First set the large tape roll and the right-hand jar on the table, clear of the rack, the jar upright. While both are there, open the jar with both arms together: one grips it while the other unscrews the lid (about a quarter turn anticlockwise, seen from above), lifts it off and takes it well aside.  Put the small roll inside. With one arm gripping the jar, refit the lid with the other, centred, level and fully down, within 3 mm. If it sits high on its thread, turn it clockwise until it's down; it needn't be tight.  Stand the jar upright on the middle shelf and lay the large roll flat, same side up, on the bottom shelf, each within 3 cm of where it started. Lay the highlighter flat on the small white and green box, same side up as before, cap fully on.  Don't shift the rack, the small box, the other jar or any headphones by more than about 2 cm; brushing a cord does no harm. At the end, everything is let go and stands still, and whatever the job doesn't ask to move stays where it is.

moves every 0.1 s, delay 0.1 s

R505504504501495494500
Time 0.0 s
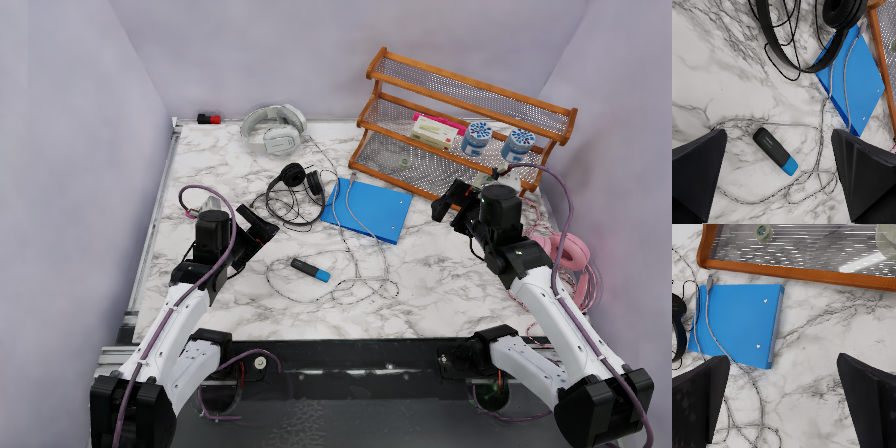C560 R566693372493549587591538486089 L454711362522560577567434533090

R510508509502491487500
R514512513504486481493
R516512517505484478493
R515509518507482478491
R513505520508480477500
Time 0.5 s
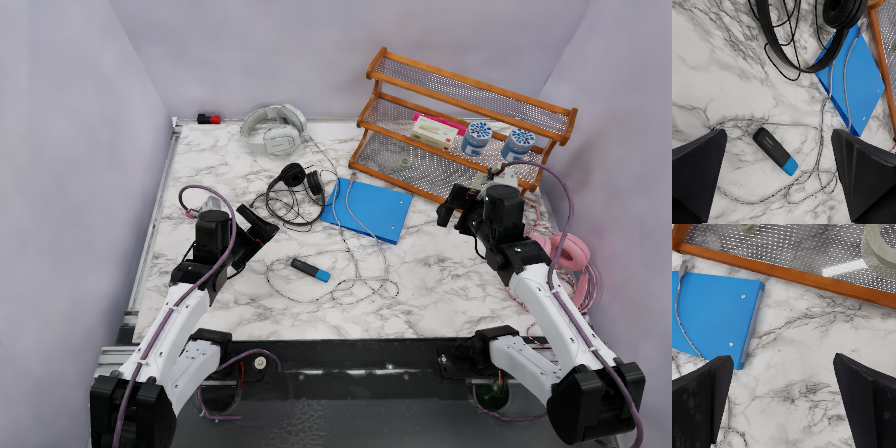C560 R571699374492551585597524494082 L454711362522560577567434533090

R513504520509479477493
R513504520509479476500
R513504520509479476493
R513504520510479476500
R513504521510479476494
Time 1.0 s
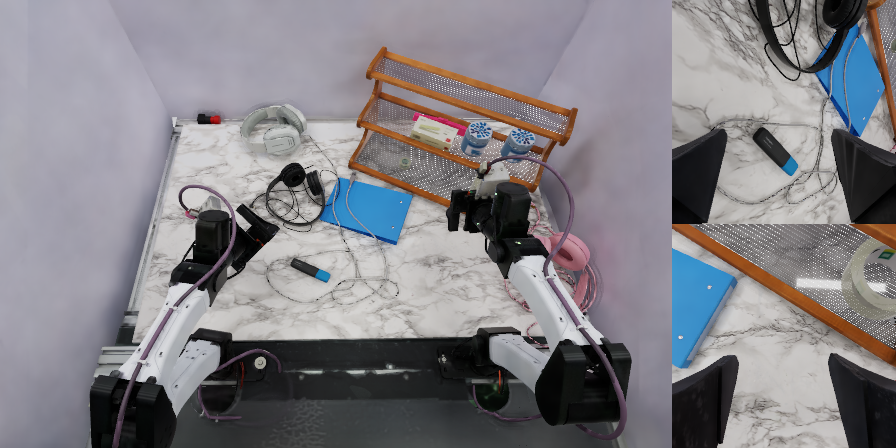C560 R577704379487551585599498516073 L454711362522560577567434533090

R513504520510479476500
R513503521509479476494
R514503520510479476500
R514504520509479476493
R514504520510479476495
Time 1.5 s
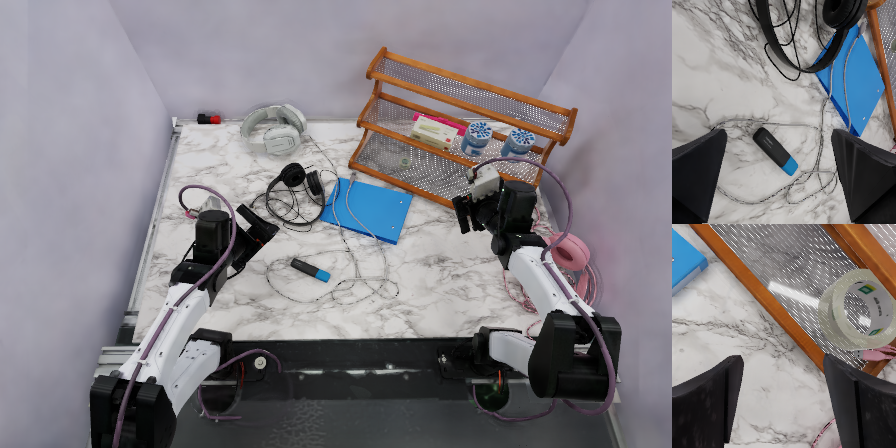C560 R584710385482551584589473536065 L454711362522560577567434533090

R513504520509479476493
R513504520510479476500
R513502519509480478494
R511500518509481480500
R509497517509484483500
